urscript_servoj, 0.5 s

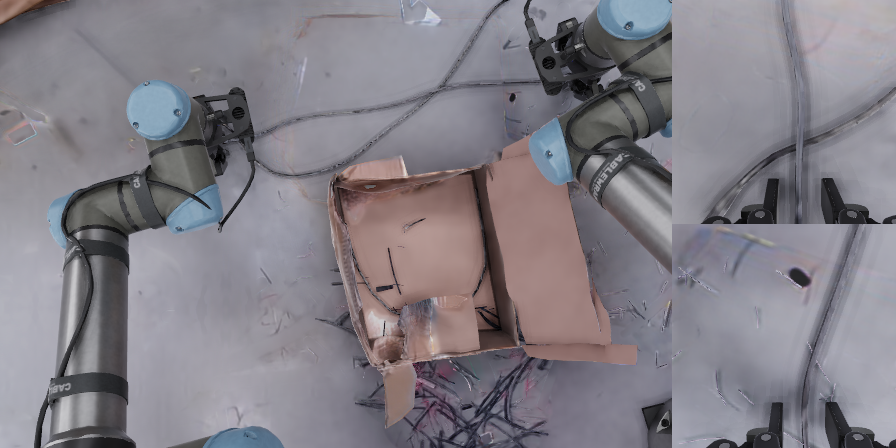R joints -75 -122 -97 -52 89 -79, 641 -347 15, 0 0 -100, 100 7 0, 31. L joints -90 -129 -84 -56 91 92, 697 254 16, 0 0 -100, -100 4 0, 31. Camera 464 15 1062, 4 8 -100, -27 -96 -8
servoj([-1.3079, -2.1217, -1.6921, -0.9135, 1.5499, -1.3814]) # right
rq_move(164) # right
servoj([-1.5701, -2.2474, -1.4724, -0.9770, 1.5913, 1.6107]) # left
rq_move(165) # left

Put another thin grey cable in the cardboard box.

servoj([-1.3079, -2.1234, -1.6927, -0.9114, 1.5499, -1.3814]) # right
rq_move(250) # right
rq_move(248) # left
